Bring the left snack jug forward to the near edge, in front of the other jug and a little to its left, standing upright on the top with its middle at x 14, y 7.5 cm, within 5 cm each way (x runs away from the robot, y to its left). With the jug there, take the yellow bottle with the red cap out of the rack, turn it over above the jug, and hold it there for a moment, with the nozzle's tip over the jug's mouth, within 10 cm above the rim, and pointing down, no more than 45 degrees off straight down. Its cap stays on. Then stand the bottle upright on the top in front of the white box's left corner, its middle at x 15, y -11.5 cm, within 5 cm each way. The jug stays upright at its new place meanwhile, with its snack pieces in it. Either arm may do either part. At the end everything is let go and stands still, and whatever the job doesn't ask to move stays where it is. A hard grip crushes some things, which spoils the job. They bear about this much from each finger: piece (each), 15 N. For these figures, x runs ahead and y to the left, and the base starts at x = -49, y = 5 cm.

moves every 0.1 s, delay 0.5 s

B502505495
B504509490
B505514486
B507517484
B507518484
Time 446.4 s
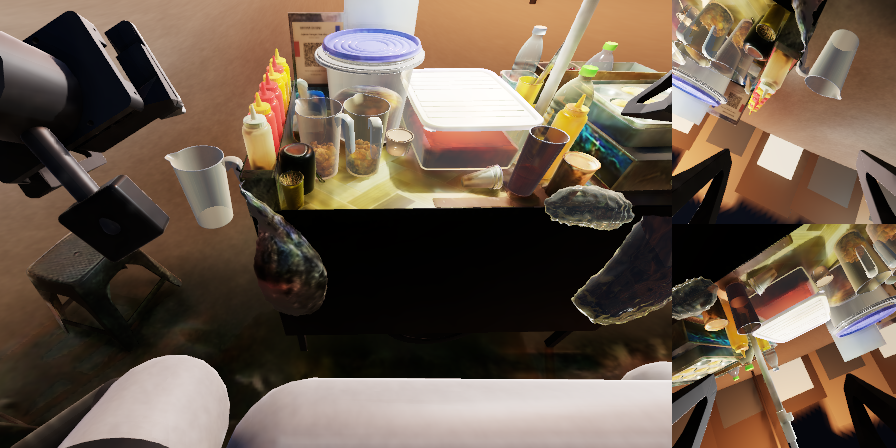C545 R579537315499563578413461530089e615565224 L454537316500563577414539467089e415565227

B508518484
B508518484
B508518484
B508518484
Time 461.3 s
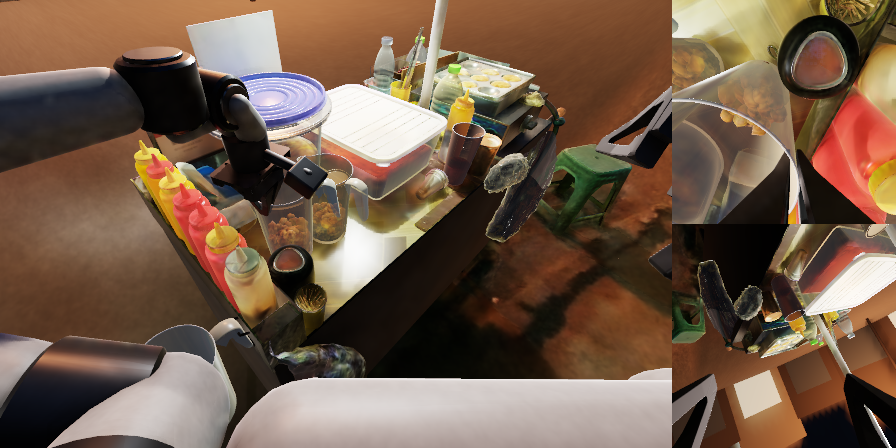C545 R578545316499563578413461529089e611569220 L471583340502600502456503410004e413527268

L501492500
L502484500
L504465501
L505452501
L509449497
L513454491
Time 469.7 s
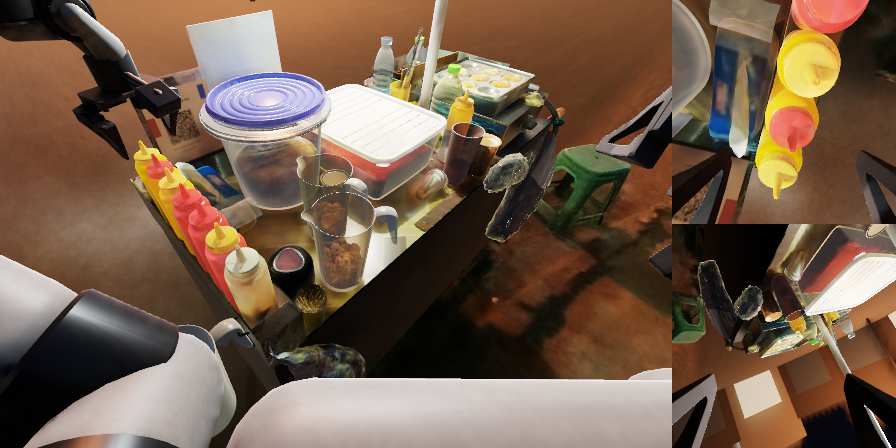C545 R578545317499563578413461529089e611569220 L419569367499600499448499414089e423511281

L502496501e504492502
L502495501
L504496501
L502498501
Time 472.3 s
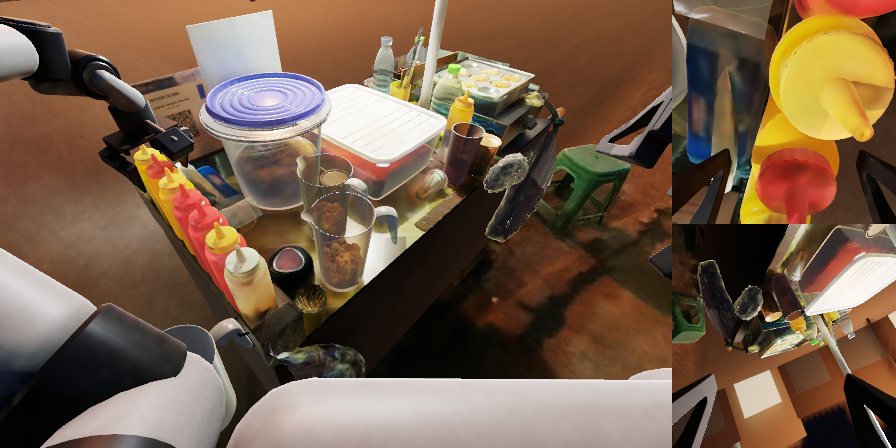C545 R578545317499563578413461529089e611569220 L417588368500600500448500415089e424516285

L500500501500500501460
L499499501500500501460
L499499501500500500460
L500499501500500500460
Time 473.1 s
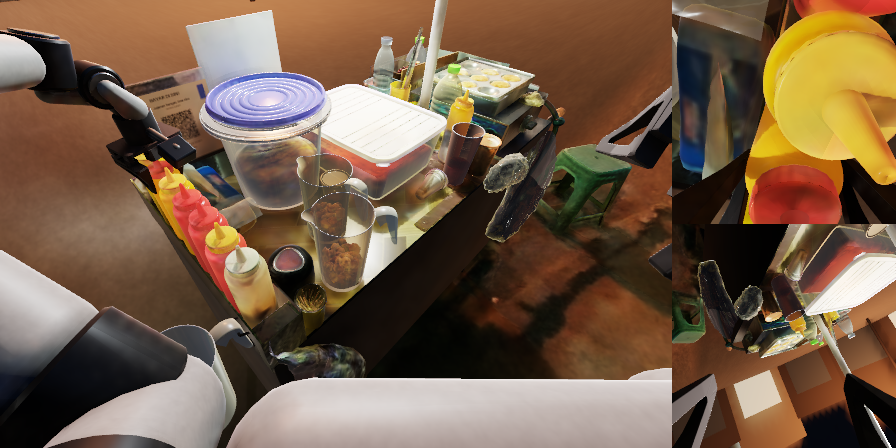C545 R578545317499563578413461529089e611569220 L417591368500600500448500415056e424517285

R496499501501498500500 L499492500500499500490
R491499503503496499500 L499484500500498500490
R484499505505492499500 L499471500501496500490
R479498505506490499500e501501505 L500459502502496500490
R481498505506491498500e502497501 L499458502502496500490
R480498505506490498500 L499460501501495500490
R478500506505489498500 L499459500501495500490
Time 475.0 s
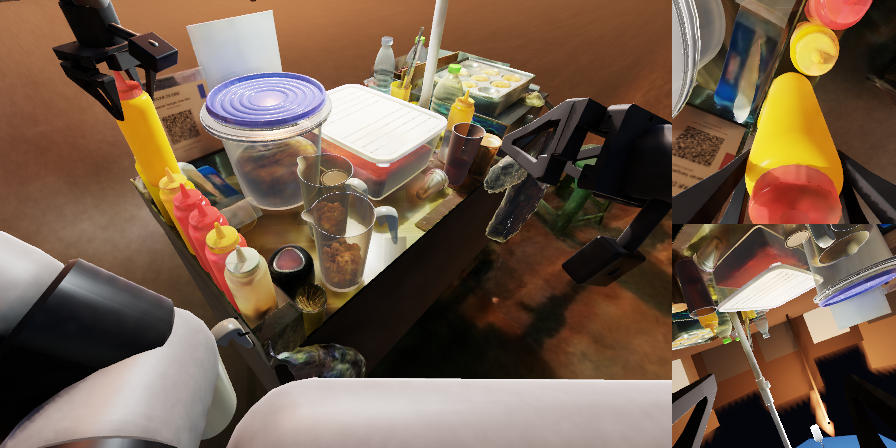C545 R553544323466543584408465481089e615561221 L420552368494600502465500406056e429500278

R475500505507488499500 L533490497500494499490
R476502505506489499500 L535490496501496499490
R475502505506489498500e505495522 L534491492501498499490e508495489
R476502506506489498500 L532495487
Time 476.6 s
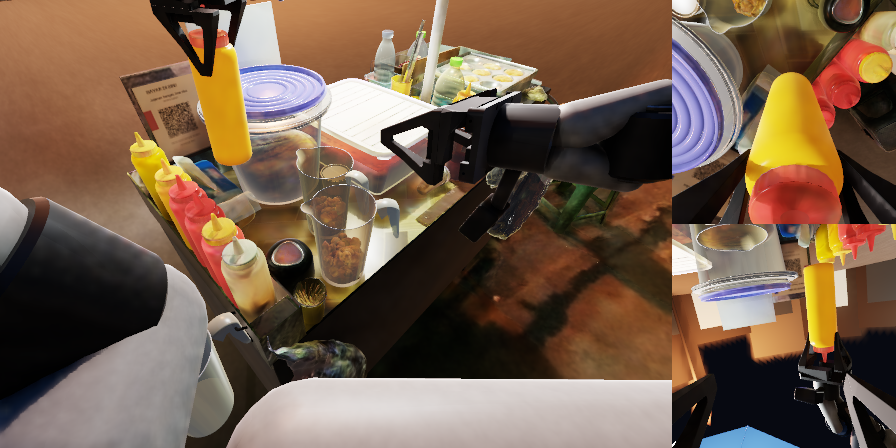C544 R518541334426523563433485427089e620545251 L460534360494600500485499401056e443479270

R475501506506489498500 L532498483e499499494
R476502506504492498500 L520497490
R478502507503495499500 L510497495501499498490
R481502506502497499500 L508497496
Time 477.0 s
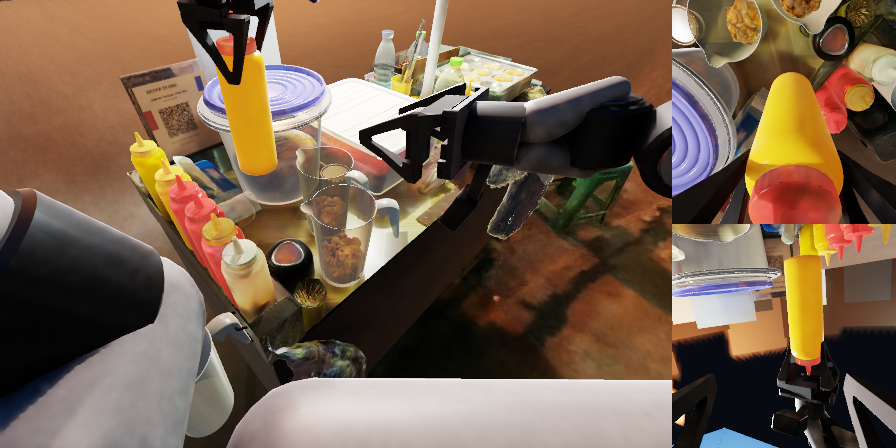C544 R511541336419520555442490419089e619539259 L470534355498600499485499401056e445477268

R485502505501498500500e492483516 L507497497
R488501505502498500500e493484513 L506497498
R491500502 L504497498
R492500501 L502497499e495502500
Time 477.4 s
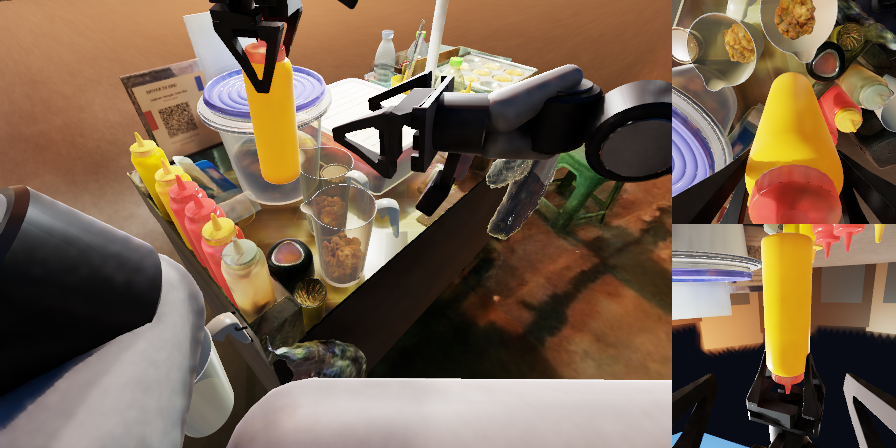C544 R502540338413518547452498412089e616533268 L479535350499600499485499401056e446477266

R493499503 L502497499e494503500
R493500504 L501497500
R493500504 L499497500
R493501505 L500496500
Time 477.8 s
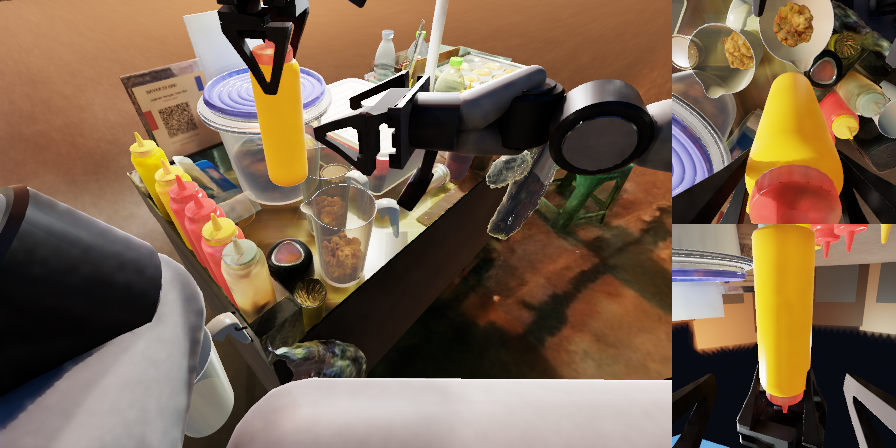C544 R497541340412517545455499411089e613528274 L481535349500600499485499401056e446477266

R495500504 L500497500
R498500502e498493503
Re499494501
hold
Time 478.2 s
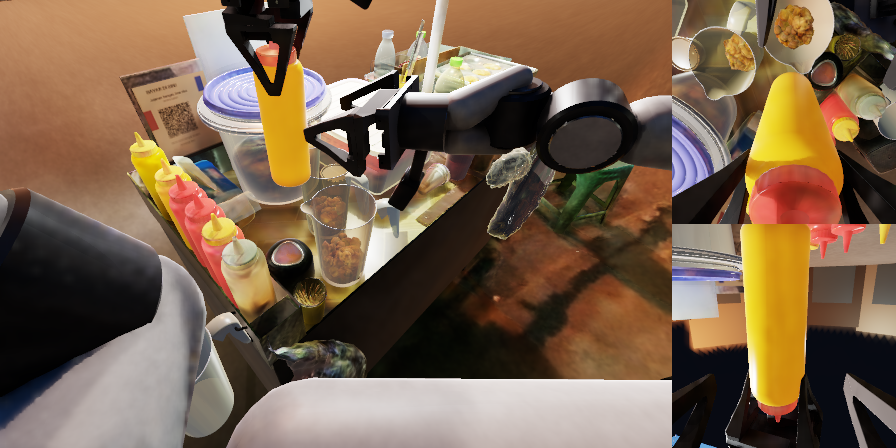C544 R495542341412517544456499410089e612527276 L482535349500600499485499401056e445477267

R498499499
R498499499
hold
hold
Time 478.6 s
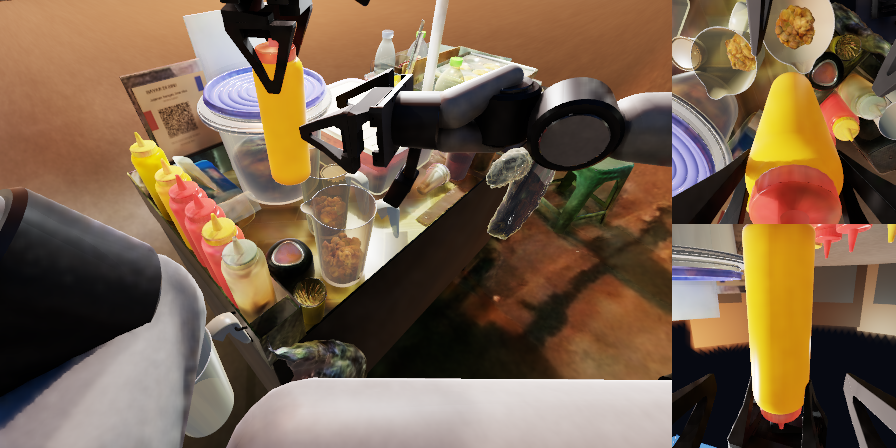C544 R494542342412517544455500411089e611525278 L482535349500600500485500401056e445477266

hold
hold
hold
hold
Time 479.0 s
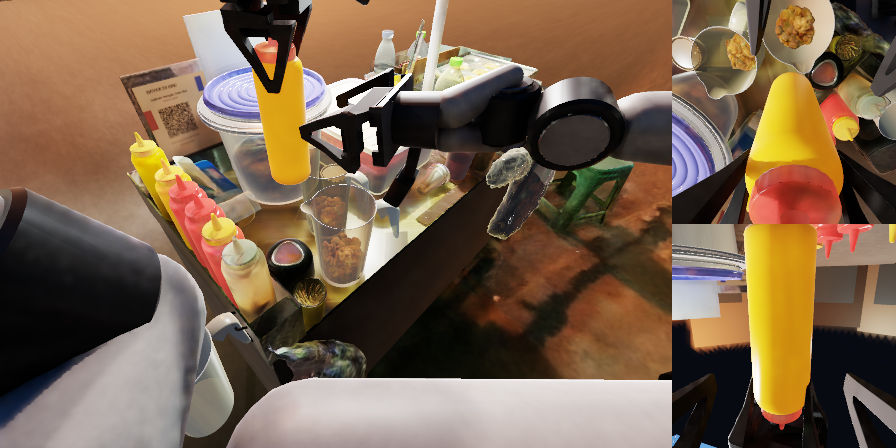C544 R494542342412517544455500411089e610524279 L482535349500600500485500401056e445477266

R491502505
R482503510
R476504513
R478505512
R481505509
R486503508
R491503506e489490508
R493502506e490489506
R494503506
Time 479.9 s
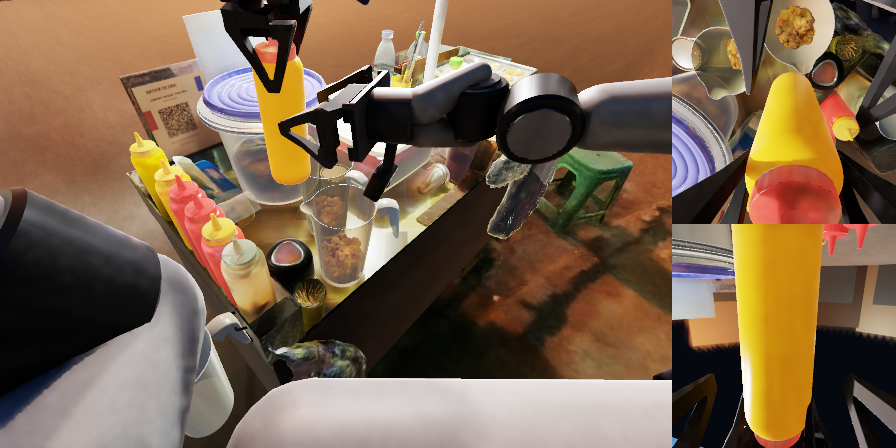C544 R486542345412517544455501411089e605521284 L482534348500600500485500401056e445477266

R493503505
R495502507
R496502507
R495502506
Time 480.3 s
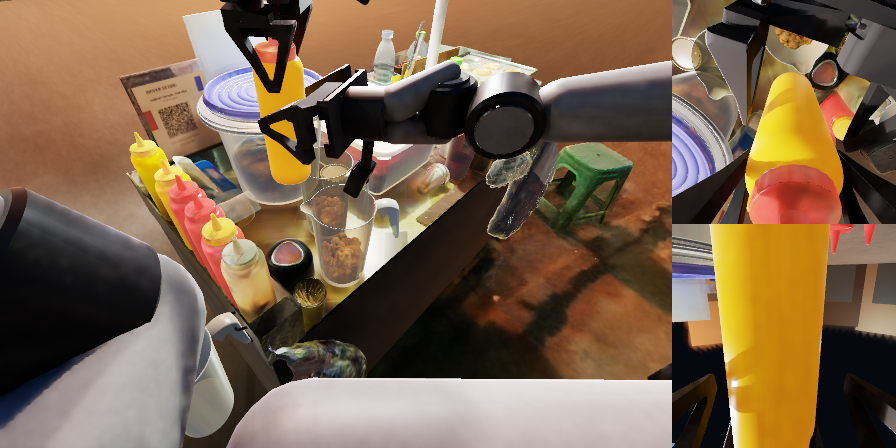C544 R481542348412516544456501410089e600518289 L482534349500600500485500401056e445477266

R496502506
R499502504500501500460e495495502
R501501504500501500460e497496500
R501502503500500500460
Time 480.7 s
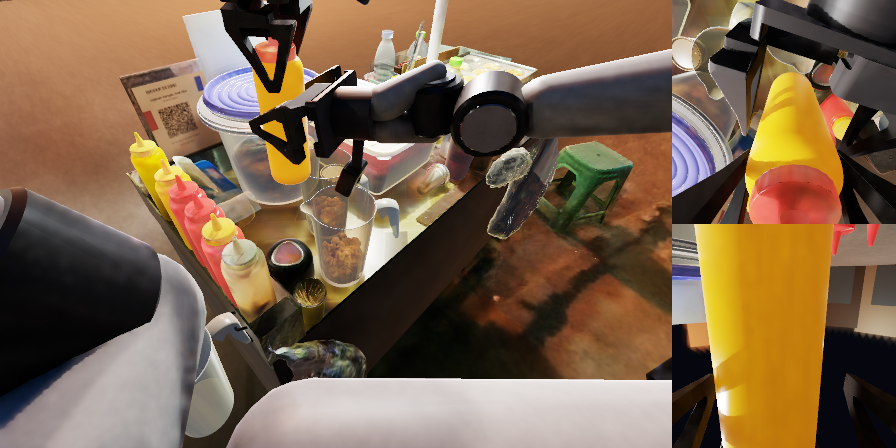C544 R478543349411517543456501410089e597516291 L482534349500600500485500401056e445477266

R500503500499499500460
R500503500499499500460
R500503499500499500460
R500502499500499500460
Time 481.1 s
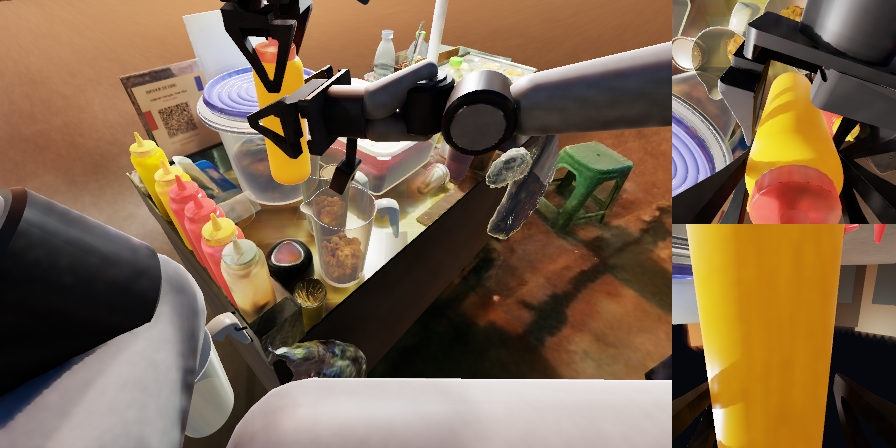C544 R476543350412516544455501411066e595515293 L482534348500600500485500401056e445477266

hold
hold
hold
hold
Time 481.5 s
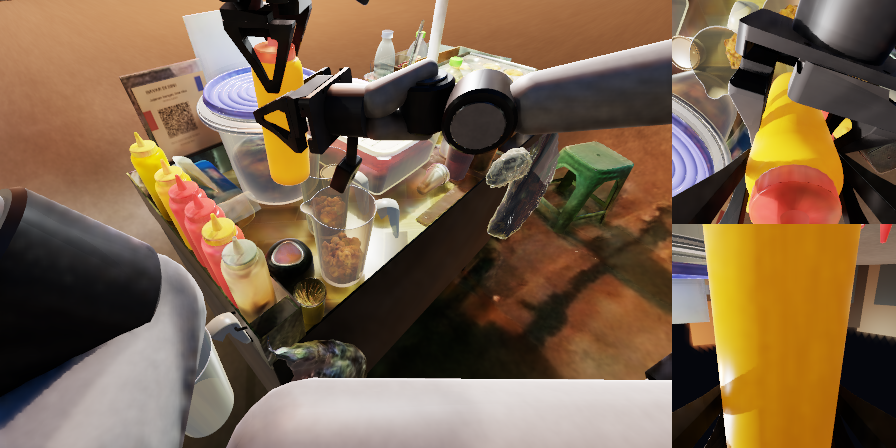C544 R476543351412516545455501411056e595514293 L482534348500600500486499401056e445477266

L500501500500501500536
L500500500500501500536
L500501500500500500530
R501498502 L499504499499500500510
R501496503 L499504499
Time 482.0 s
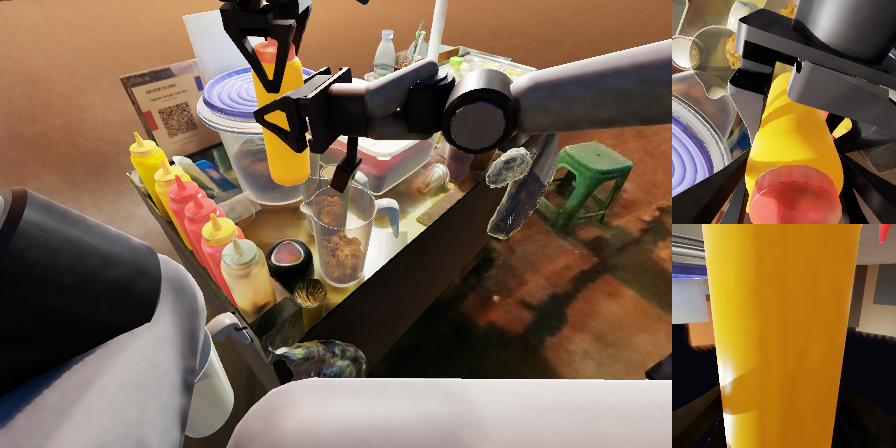C544 R476543351412516544455501411056e595514293 L482534348500600499486499401056e445477266

R501496502 L499503499
R501496502 L499503500
R511499495498502502490 L490499501
R520503488494502503490 L481494502
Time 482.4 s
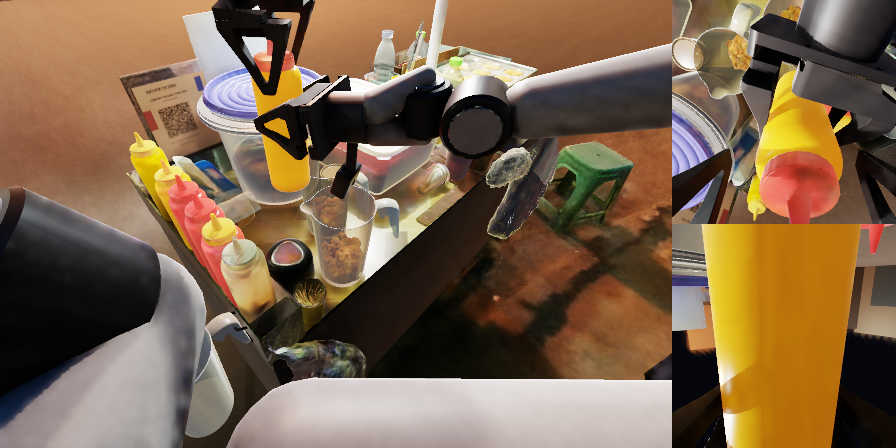C544 R476545350411518543457500410056e595515293 L482533348500600500485500401088e445477266

R522506486490502505490 L471490503
R520507488488502507490 L467486504501499500500
R517505489488502507490 L469485503501500501500
R509504493484502508490 L472488499501501504500
R502501496482502509490 L474491497501502506500e504494488
R499501498483502508490 L478493496501502505500e507491488
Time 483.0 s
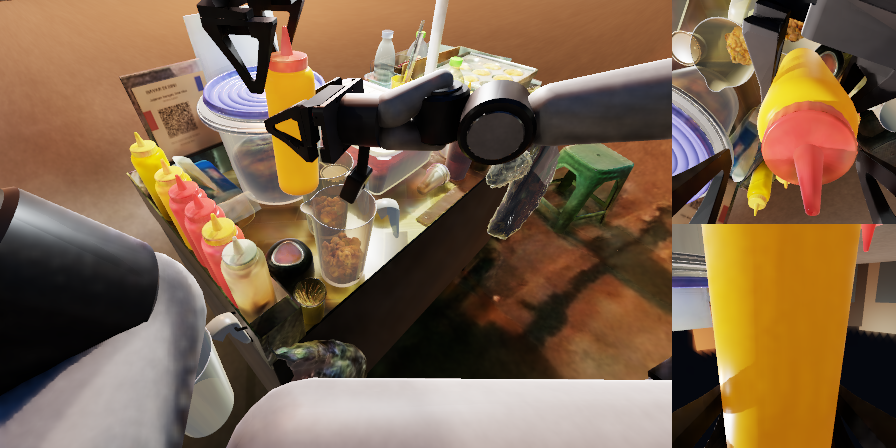C544 R481545347412517544454495411056e599516289 L477533349500600500484500401088e442478265

R500501499486502507490 L483495496500501505500
R500501499489502506490 L487496497500501505500
R500501498494501504490 L491500498500500503500
R500501499490501505490e499498500 L492500497500500502500e510493494
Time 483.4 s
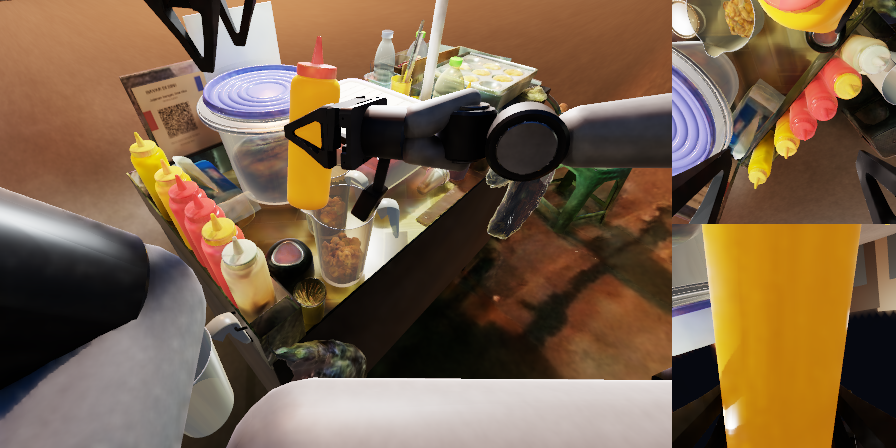C544 R486547344412517545452472417056e605521285 L465527350496600502483501401088e439479263

R499500499485502508490e499498501 L492500497500501503500e512491493
R499501498485502508490 L492499498500500503500
R498502497486501507490 L494499497500501503500
R498502496486501507490 L492501497
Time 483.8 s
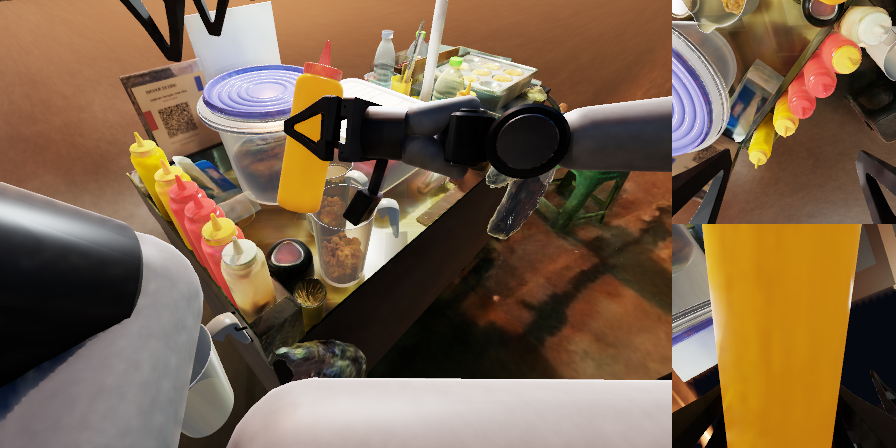C544 R486547344412517545453454425056e605522285 L459525350490599504481502402088e440477259

R499502498486502507490 L492500497500500503500
R498501498490501505490 L494500498e508495496
R499501499477503512490e499502501 L498501498e509495497
R499501498461506520490e500506501 L499502499
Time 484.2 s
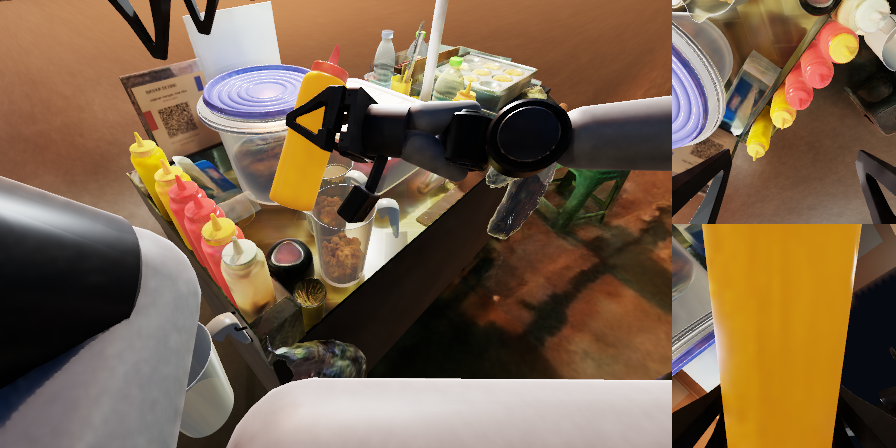C544 R487546345413517545455437437056e605522285 L456524349487599504480501402088e442475257

R498501497455507524490
R498501497455508524490 L500502499
R499503498454508524490e500508501 L500502499
R499503498454508523490e499503501
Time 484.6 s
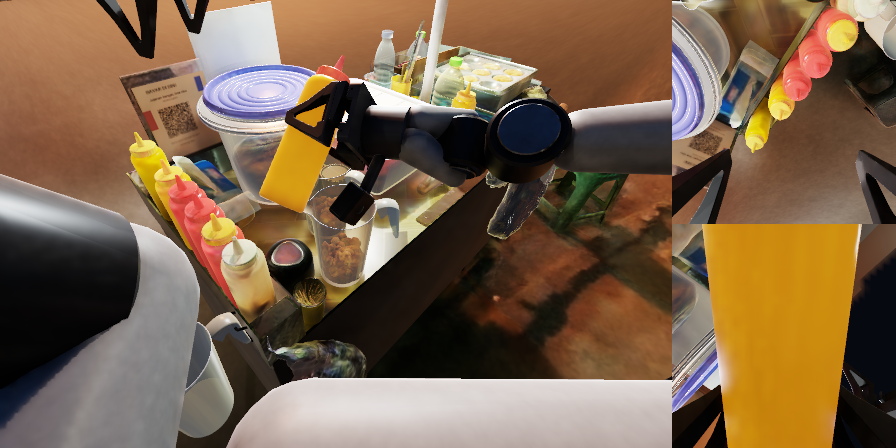C544 R487547345413518545460421454056e605525285 L453524348484599504479501402088e443474256

R498500498455508523490
R497498497456507524490
R499500499457508523490
R499503500458508522490e498498502
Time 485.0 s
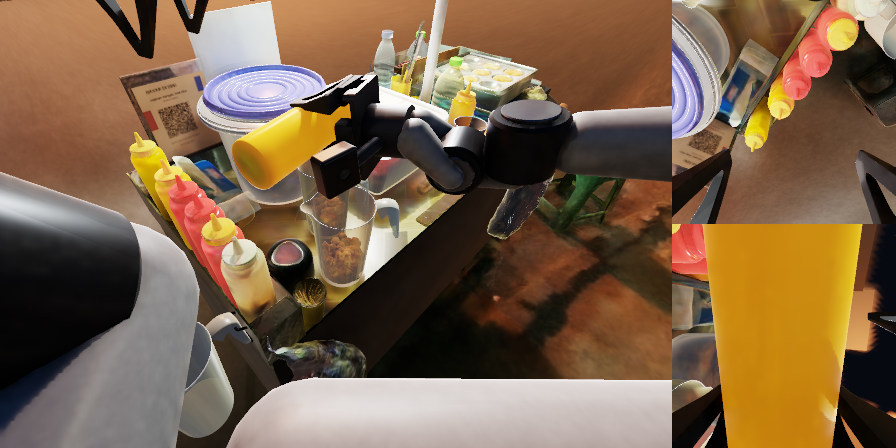C544 R487547344412518545489402517056e606528285 L453524348483598504479501402088e444474256

R498502499468506517490e497490503
R497498498478504512490
R496496496490501507490
R497498498497500504490
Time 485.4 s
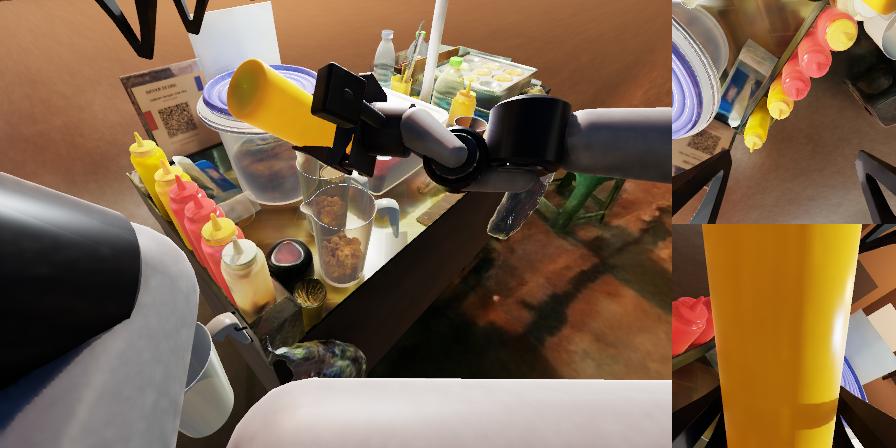C544 R487546344412518544523435573056e606531285 L453524348483599504480500402088e444473256

R498499500
R498499500e499496501
R498498500e499495501
R498499498
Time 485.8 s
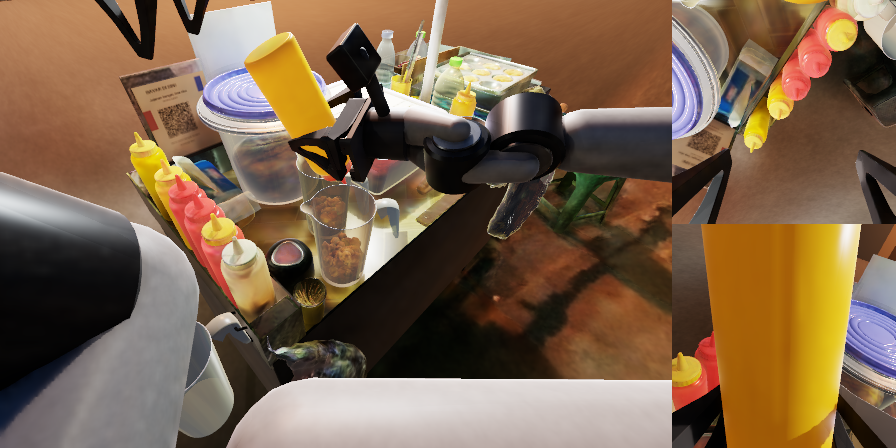C544 R487548344412519544539477589056e606530285 L453524348483599504480500402088e444473256

R498500497
R499500498
hold
hold
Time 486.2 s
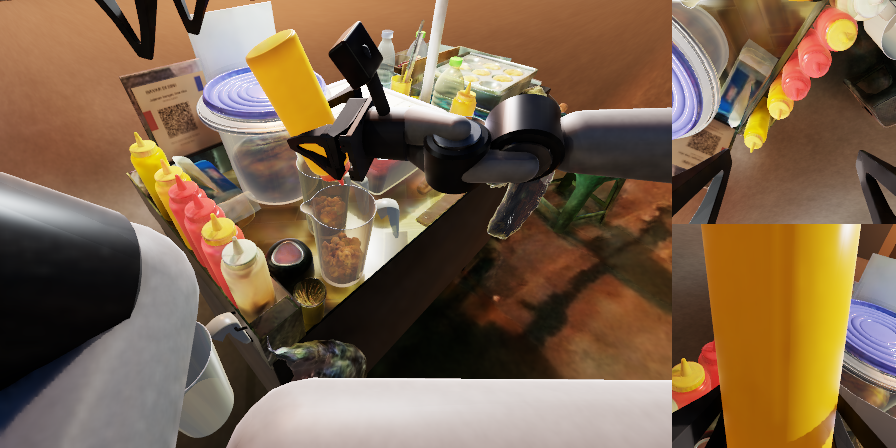C544 R487547344412518544540479589056e606530285 L453524348483599504480500402088e444473256

hold
hold
hold
hold
